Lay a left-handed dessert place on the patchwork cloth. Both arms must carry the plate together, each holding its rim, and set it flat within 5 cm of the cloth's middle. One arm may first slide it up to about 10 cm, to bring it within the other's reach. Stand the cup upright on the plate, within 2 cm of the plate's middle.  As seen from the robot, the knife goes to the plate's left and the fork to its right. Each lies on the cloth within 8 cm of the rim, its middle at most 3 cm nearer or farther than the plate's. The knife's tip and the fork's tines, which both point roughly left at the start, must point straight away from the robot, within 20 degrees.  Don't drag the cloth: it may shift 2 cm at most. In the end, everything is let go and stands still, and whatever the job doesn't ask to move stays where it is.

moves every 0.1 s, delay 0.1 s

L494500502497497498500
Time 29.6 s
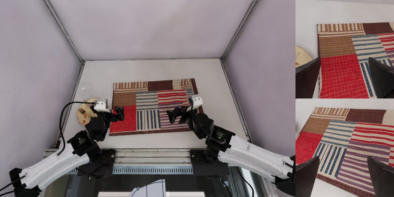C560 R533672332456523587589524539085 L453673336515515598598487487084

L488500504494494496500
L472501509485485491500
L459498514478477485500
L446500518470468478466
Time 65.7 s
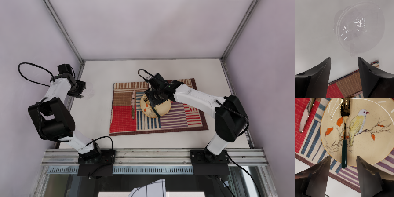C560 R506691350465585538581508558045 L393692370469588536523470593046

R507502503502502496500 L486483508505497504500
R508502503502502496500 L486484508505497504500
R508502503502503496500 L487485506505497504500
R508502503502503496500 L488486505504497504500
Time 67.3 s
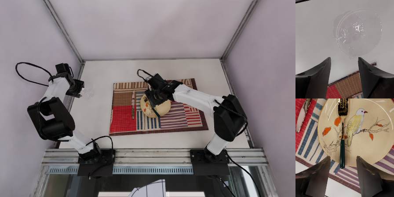C560 R506693351468586538582505557045 L390691371468588536521470593046

R497548497490501490500 L480530504492497498500
R497545497491501491500 L486528505493498498500
R498532499494502494500 L491519505496498499500
R498522500496502496500 L494512507498498499500
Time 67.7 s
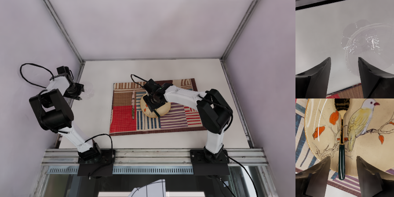C560 R506708349477593529582502558045 L386703370471592525517479596046

R498512501498503498500 L494504507
R498506502 L494499507
R499502502 L494496506
R499500502 L494494506502498501500
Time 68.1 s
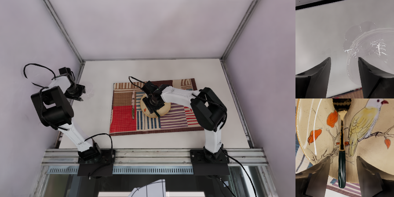C560 R506713349480595526582501558045 L386707371472593522517482597046

R499500502 L494494506502498501500
R499500502 L494494505502498501500
R500501502 L495495503
L496495502
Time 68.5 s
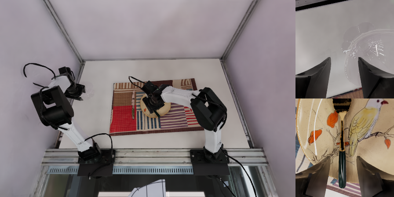C560 R505712349480595526582502557045 L386707372472593522517482597046

L496495502
L496495502
L496495502
L495495502
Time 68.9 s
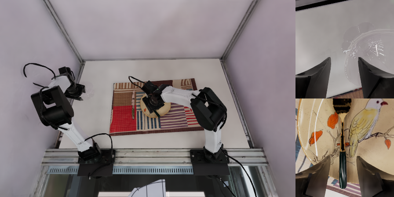C560 R505712349480594526583502556045 L386707372472593522517482597046

L496495502
L496496502
L496496501
L497496501
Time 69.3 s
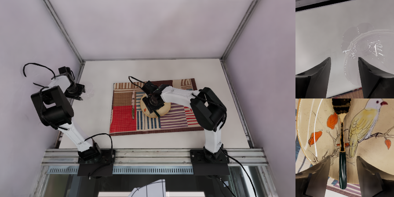C560 R505713349480594526583502556045 L386706372472593523517482597046

L497496501
L497497501
L496496501
L497497501
L497497501
L497496501
L496496501
L497497501
L497497501
L497497501
L496496501
R500500500499500500460 L496497501501499501460
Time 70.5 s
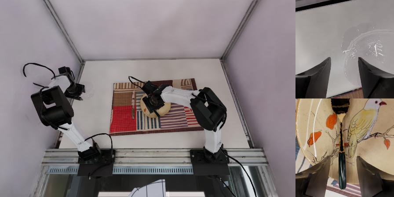C560 R505713350480594527583501556045 L386706372472593522517482597046

R500500500499499500460 L497497501501499501460
R500500500499500500468 L497497501501499501467
R500500500499500500489 L498498501501499501495
R500500500499500500488 L498498501
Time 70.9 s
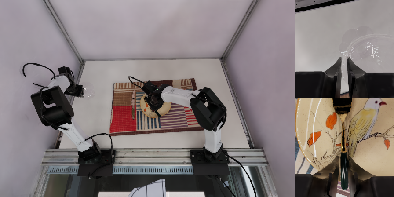C560 R505713350481594527583501556012 L385706372471593523517481597006

R499500500499499500488 L498498501
L498498501
L498498501
L498498501
L498498501
L498498501
L498498501
L498498501
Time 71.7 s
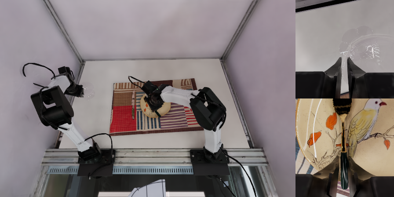C560 R505713350481595526583501556012 L385706372471593523517481597005

L498499501
L498499501
L498499501
L498499501
L498499501
L498499501
L498499501
L498499501
L498499501
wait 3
R501493500502501501490 L499492501502500501496
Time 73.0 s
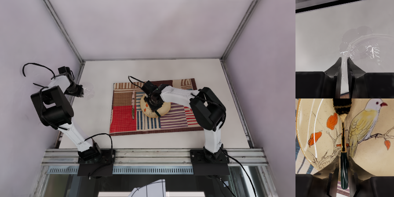C560 R505713350481595526583501556012 L385706372471593523516481597005

R501487500503500503490 L499486501504501502496
R502470500506501506490 L500468501508502504496
R503453501509501509490 L502451501512503506496
R516447504511506511490 L515443499514505506496
R529448507512512511490 L529447496513508505496
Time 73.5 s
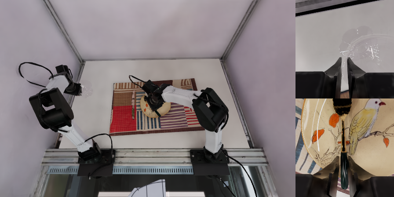C560 R505708349477593528582503557012 L383698373466590529516476596005

R554470510509522507490 L553467490507511501496
R571490515505530504490 L573486488503514498496
R579508517502535500490 L587499484499515496496
R578516518501536499490 L592504480497514495496
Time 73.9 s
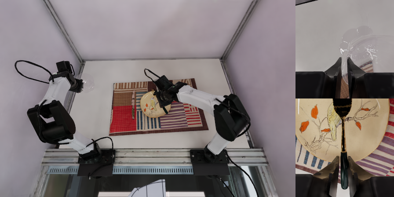C560 R520700352477590537591506541012 L396686372465584542526466590005

R563522515499531498490 L590503478497512495496
R549527512498526497490 L588501478497511495496
R530528509497518496490 L586502476497510496496
R518534506495513495490 L585503475496510496496
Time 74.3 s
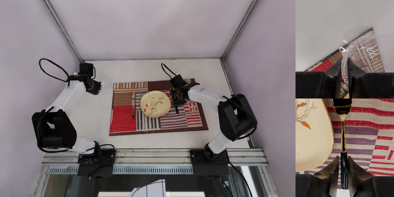C560 R540707356492592537599504513012 L424685368475585546540466585005

R510530501495508495490 L584504473495509496496
R507520501497506496490 L582504473495509496496
R504506503501505498490 L580503475496508497496
R504500505503504498490 L581501479496508497496
